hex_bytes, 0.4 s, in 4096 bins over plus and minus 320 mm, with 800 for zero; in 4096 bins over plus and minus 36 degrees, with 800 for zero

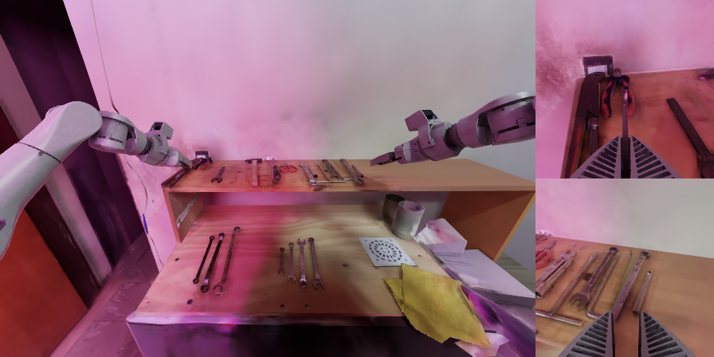R 383 236 650, -21 55 81, 97 1 25, 27. L -320 272 737, 14 56 82, 99 0 -16, 6. Base. Camera 611, 0 41 91, 100 1 0

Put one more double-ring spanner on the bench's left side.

800800800800800800C588247DE7EC81381D7F4FFF800800800
